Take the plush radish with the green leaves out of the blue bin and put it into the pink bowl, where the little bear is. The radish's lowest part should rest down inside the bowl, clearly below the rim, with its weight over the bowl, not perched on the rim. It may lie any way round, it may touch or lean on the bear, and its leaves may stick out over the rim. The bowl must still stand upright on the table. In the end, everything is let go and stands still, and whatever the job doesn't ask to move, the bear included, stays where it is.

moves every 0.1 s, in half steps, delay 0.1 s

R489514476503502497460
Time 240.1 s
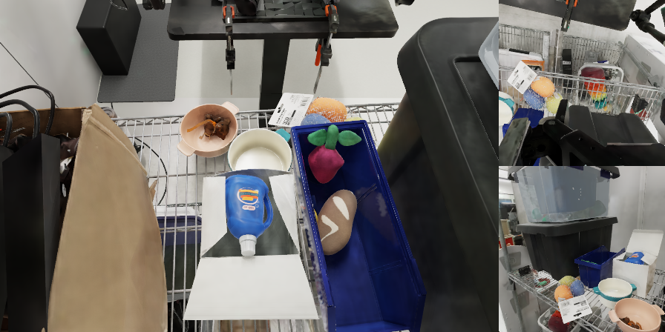C563 R567538413510598484596494526088e514460533

R478530453506502497460
R466544431508504494460
R471538438507502495460
R470538429507502495460
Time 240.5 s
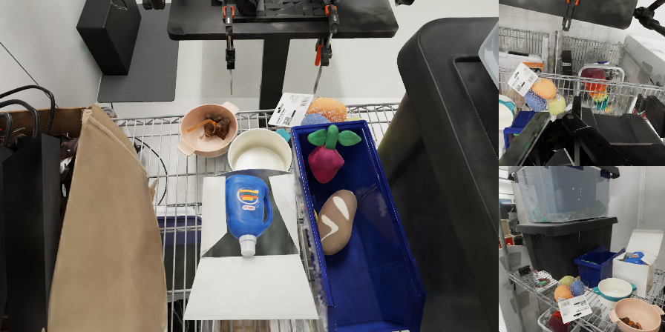C563 R564543408512598487597492523054e515458528

R473534423505502494460
R472534412507502493460
R479524429505502494466
R478528423507502493476
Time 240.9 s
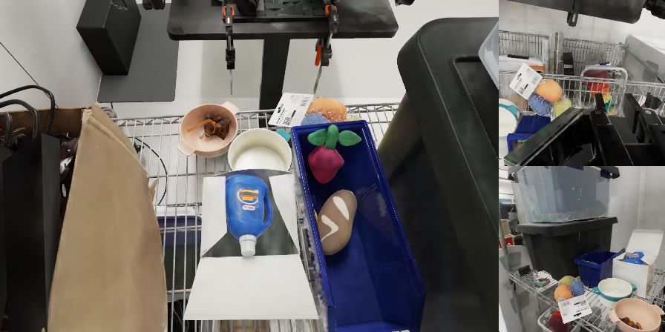C563 R559549399514599490597489521014e517455518

R478532420507502493486
R474536410508502491500
R481528426507502493500
R481530423505502491500
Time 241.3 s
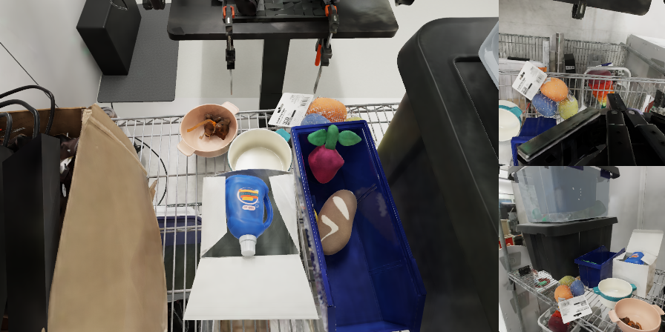C563 R554554391515599493597486519000e518453507

R481532417507502490500
R476536410507502490500
R483526424505502491500
R481532420505502491500
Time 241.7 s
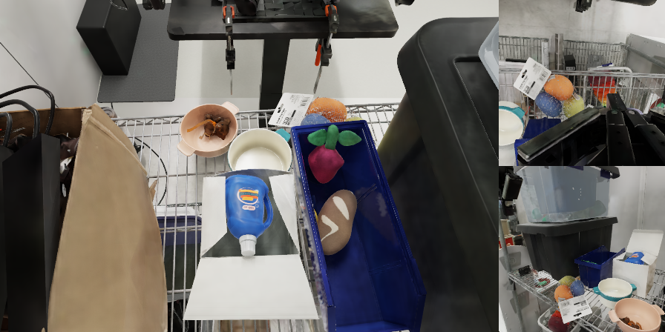C563 R550560382518598496597483516000e519453495

R482534416507504490500
R478538406507504490500
R483530424505502491500
R484534420505502491500
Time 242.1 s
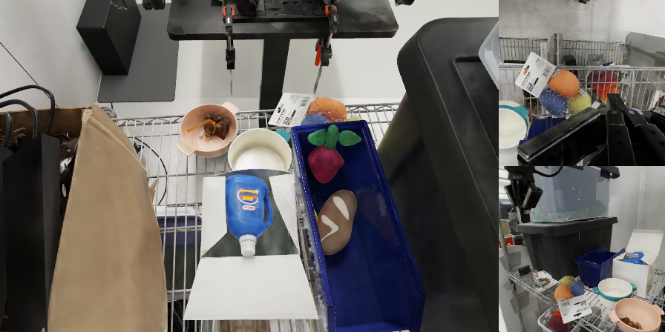C563 R546565373520598499597480514000e520454483

R485536416507502490500
R485540407508504488500
R488530424507502490500
R490534423507500490500
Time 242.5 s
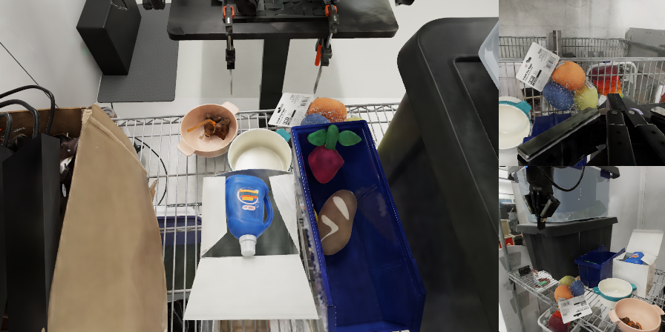C563 R544571363523597501597477511000e521457472

R492534420505500488500
R494534415504498490500
R493538410504498490500
R495544405505498488500
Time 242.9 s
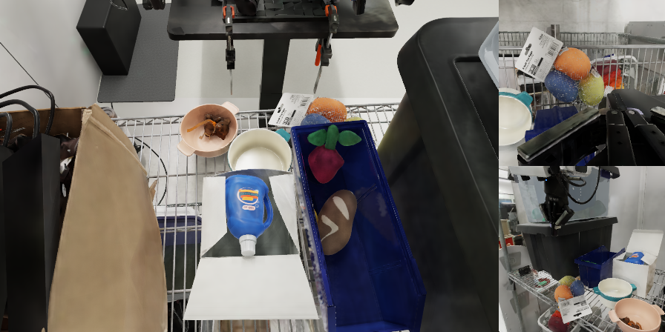C563 R542577353525597501596475510000e521462460

R499542409505498488500
R502544407505498488500
R505544404502498489500
R506540408502498489500
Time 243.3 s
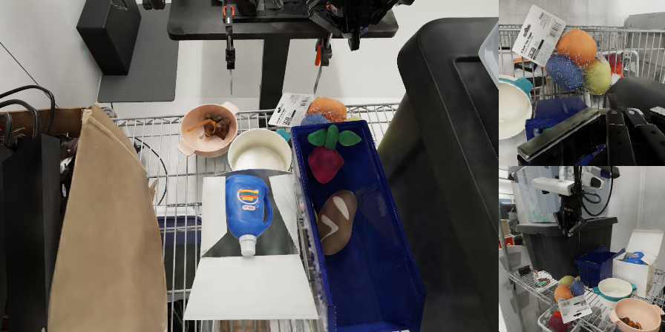C563 R541585342527596502596472510000e521470449

R507542406502498489500
R507540406504498487500
R508538409504498487500
R508526429502498489500
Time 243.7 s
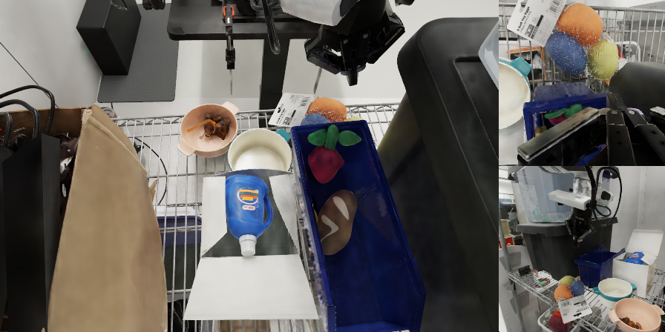C563 R541592331530595503595470509000e521478439

R507522436502496489500
R510516444501496490500
R511510447501498490500
R508508453501498490500
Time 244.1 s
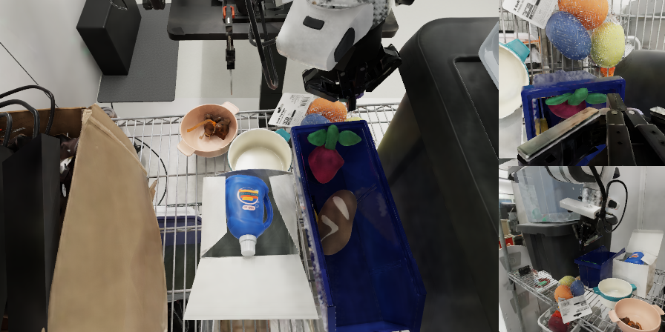C563 R541596324531595503595469510000e520486432

R508506459501498490500
R507504469501498490500
R507502471502498491500
R509500473502498491500
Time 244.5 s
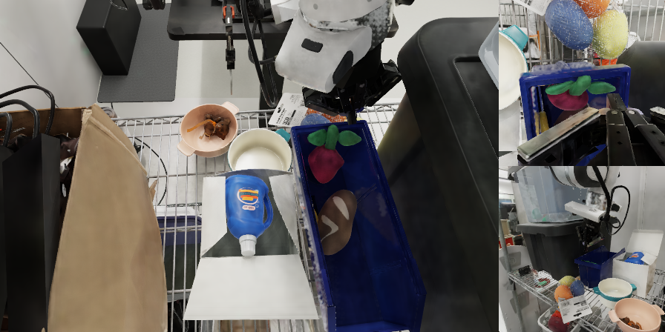C563 R541598320532595503594468510000e520490429

R507500471502498491500
R507502471501498490500
R506500476501500493500
R506498481501500493500
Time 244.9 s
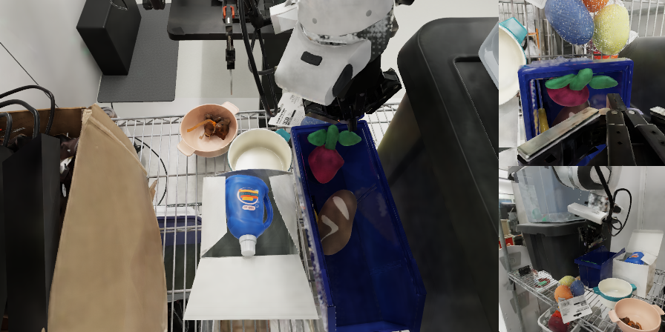C563 R541600318533594504594467510000e520493428

R508494486501500493500
R508492488501500493500
R508490491501500493500
R507490493501500493500
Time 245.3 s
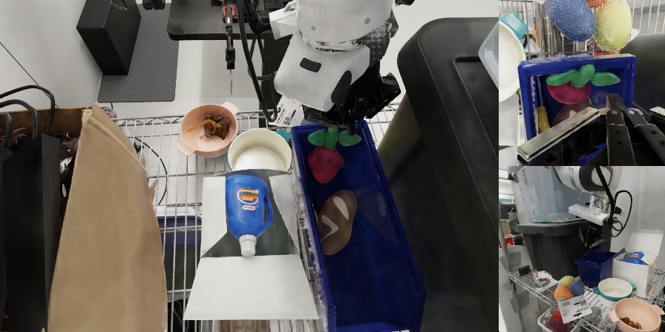C563 R541600317533594503594467510000e519495427

R504492493503498494500
R503496494
R501500496
hold
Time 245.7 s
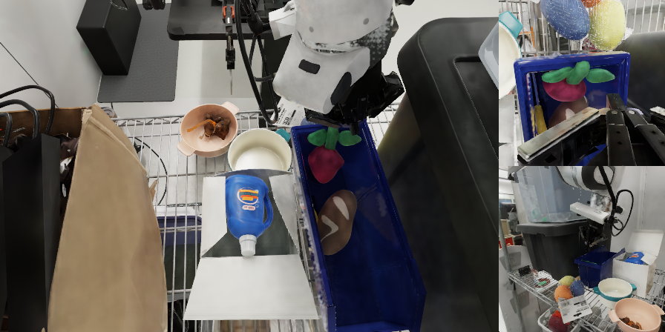C563 R542599316536593505593464510000e519496426

hold
hold
hold
hold
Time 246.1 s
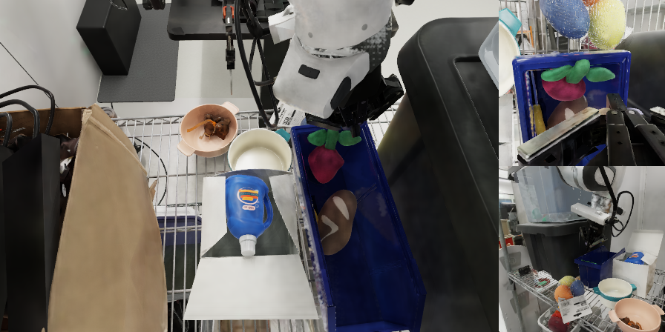C563 R542599316536593505593464510000e519497426

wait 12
R504518504
R512540505
R517560508
R521578506
R518584498
R514584494494504500500
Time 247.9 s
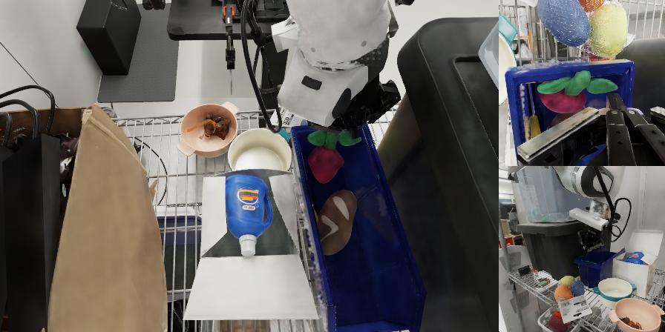C563 R544607318536593507593464510000e519499425

R509580490493504499500
R508574488493504499500
R505556488494502500500
R504550487494502500500
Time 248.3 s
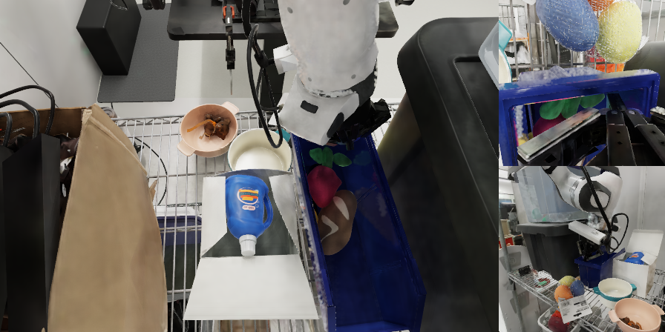C563 R545616319536593507593464510000e520503423

R504544484494502500500
R503542481493502499500
R505538480493502499500
R505536480493502499500
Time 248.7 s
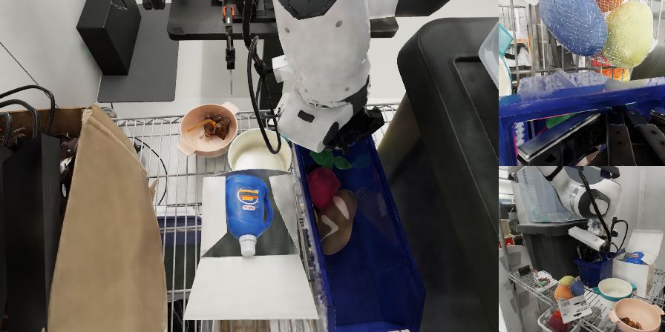C563 R545621320536593507593464510000e520505422

R505534480493504499500
R505534480493504499500
R505532480494502500500
R502530480494502500500
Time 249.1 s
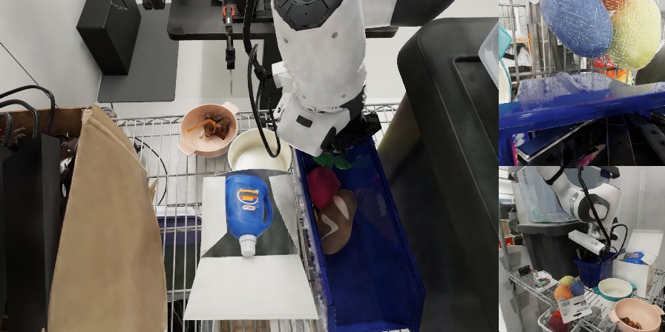C563 R545624320535593507593464510000e520507421

R502530480494502500500
R502526480493502499500
R502522480493502499500
R503518479493502499500
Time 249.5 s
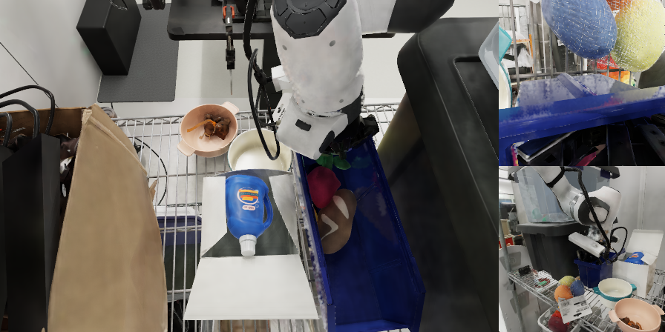C563 R545625320535593507593464510000e520508421

R503516479494502500500
R503516479494502500500
R505516480494502500500
R503514481496502499500
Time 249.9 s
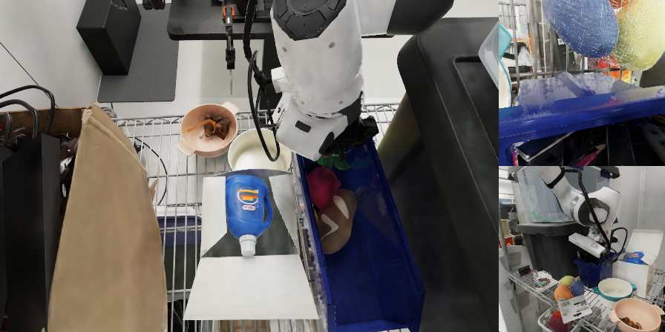C563 R545626319535593506593464510000e520509421

R502510489
R500506492
R501504496
hold
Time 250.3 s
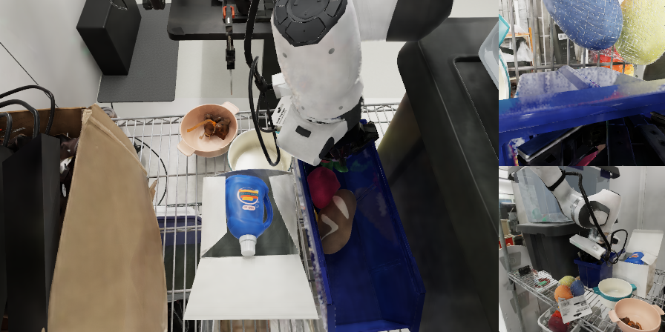C563 R545627317536593505593464510000e520510420

hold
R500482503499502504500
R500464503499502507500
R487450502498502523500
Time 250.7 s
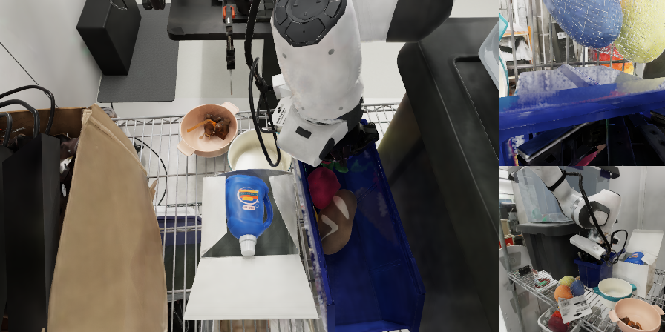C563 R545627316536593504593464510000e521510420

R473438505497500536500
R456436509498500550500
R447440514498500555500
R448454521499502548500
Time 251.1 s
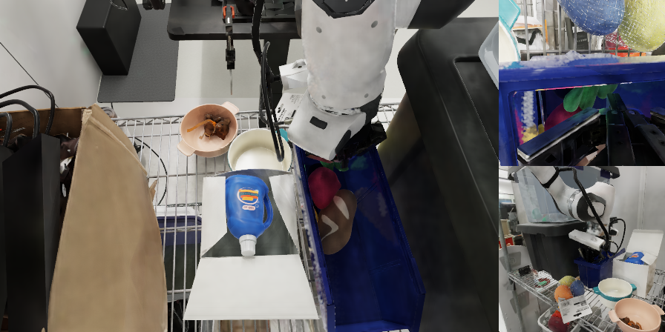C563 R542621313520598501597480512000e525507422

R451464523500504538500
R454474526500504530500
R459478524501504523500
R466478525502502515500
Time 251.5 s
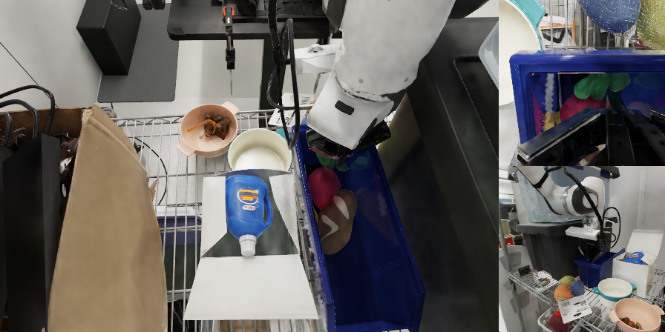C563 R539619313507600500599493512000e530505423

R473478524502502513500
R475476524502502510500
R478476524502502510500
R478476524502502510500
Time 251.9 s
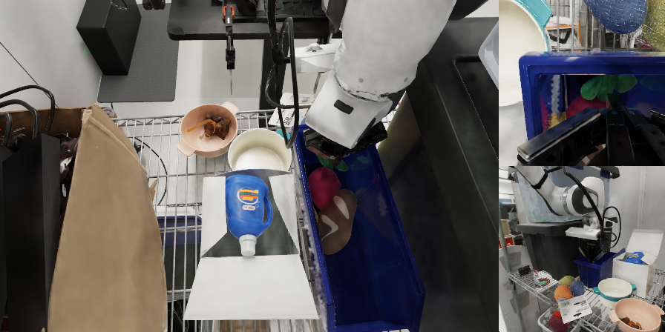C563 R538619313505600500599495512000e530504423

R483480525503502508500
R490488523503502506500
R494500521
R496508516
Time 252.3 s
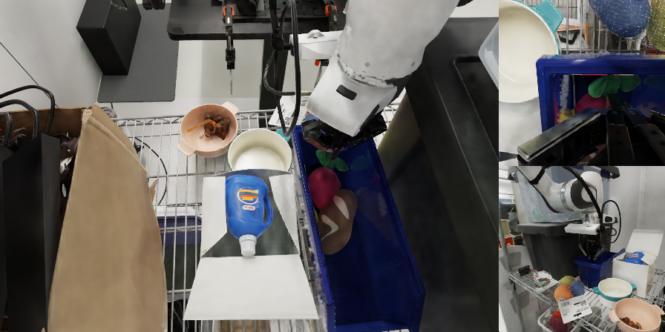C563 R536615315502600500599498511000e531501425

R496510507
R499508499
R500504494
R501502493
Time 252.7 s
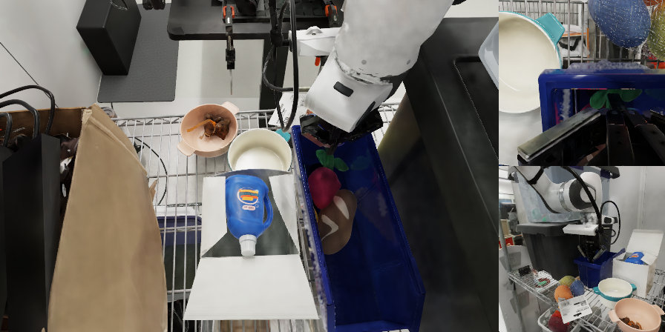C563 R536616317502600501599498511000e531500425

R501502493
R501502493
R501502493
R503502494
R503502494
R501502496
R501502496
R501502496
R501502496
R501502496
R501502496
R500502497
hold
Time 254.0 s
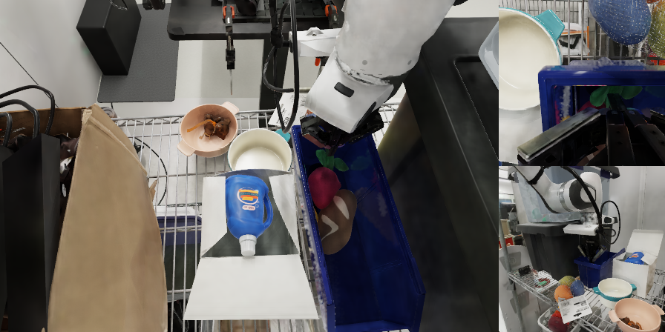C563 R536616316502600500599498511000e531500425

hold
hold
R500500503500500500540
R500502506500500503540
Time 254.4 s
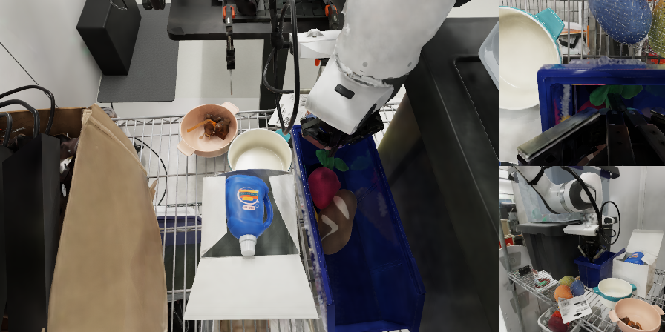C563 R536616316501600500599498511003e531501425

R500506506500500503540
R500508506500500503540
R500514506500500503540
R500518506500500503540
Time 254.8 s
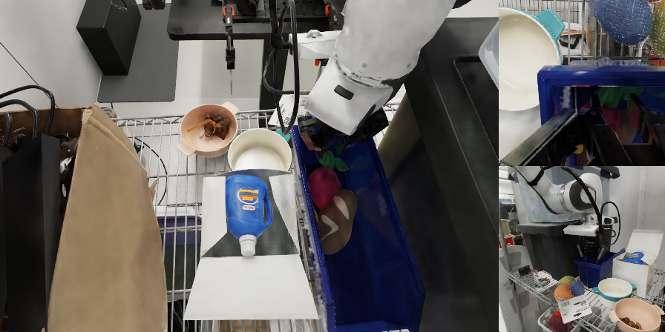C563 R536617316501600501599499511041e531501425

R500516503500500503531
R501514501499500501521
R503510500499500501512
R503506500
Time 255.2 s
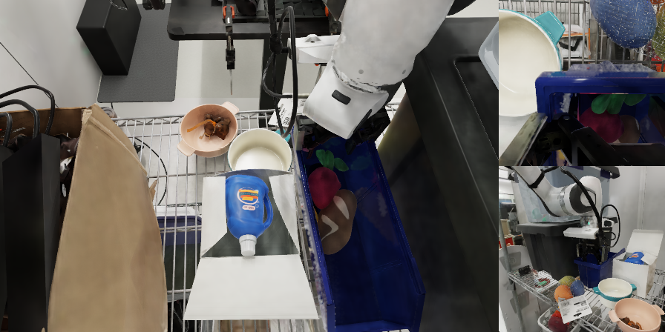C563 R535619317501600501599499511072e531502424

R503504500
R503504500
R503504500
R503504500
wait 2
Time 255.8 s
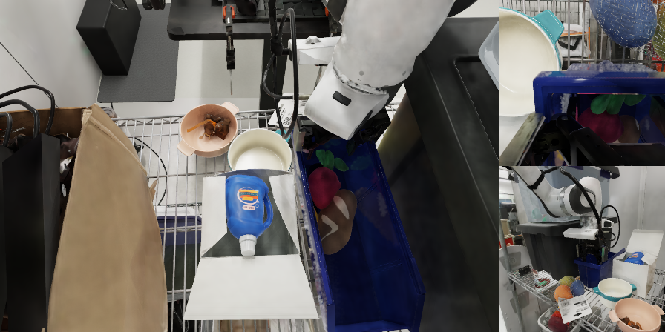C563 R536620317501600501599499511072e531502424

hold
hold
hold
hold
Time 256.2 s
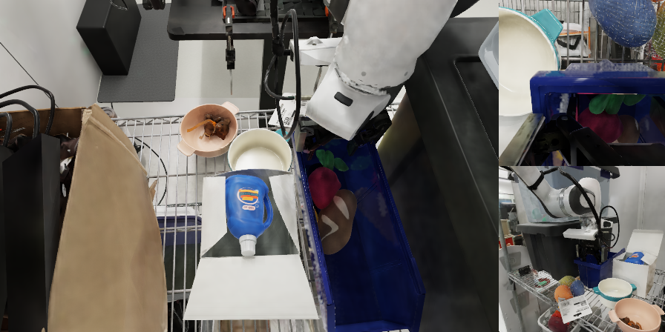C563 R536620317500600500599500511072e531503424

R497504503500500500460
R497510503500500500460
R497514503500500500460
R497514503500500500460
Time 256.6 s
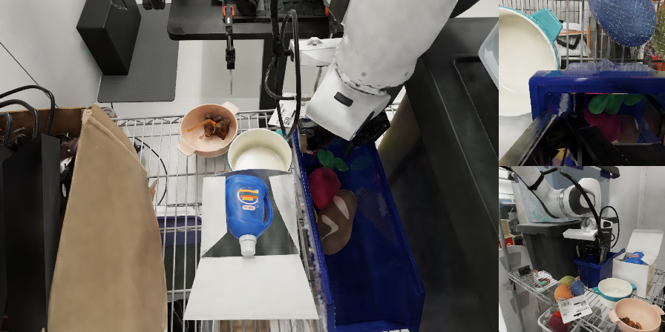C563 R537620316501600500599499511049e531503424

R495518506501502501460
R496516504500502500462
R497506503500500500472
R499498501500500500482
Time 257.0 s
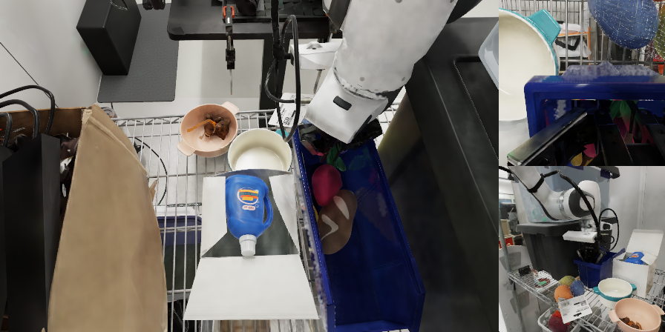C563 R536623317500600500599500511009e532504424

R499490501500500500491
R499488501
R499474501
R499460501
R497436500500500494499
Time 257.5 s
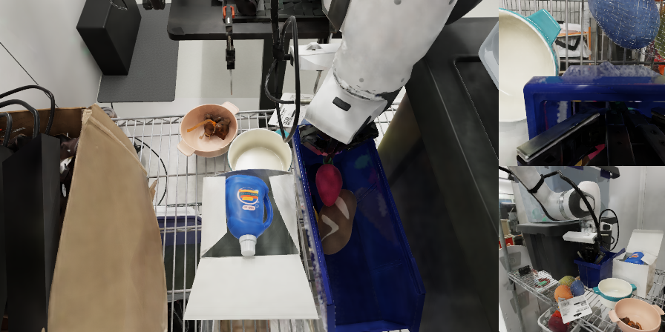C563 R536622316500600500599500511001e531503424

R499418501502500489499
R493394507504500484499
R492380514506500479499
R487362520507498474499
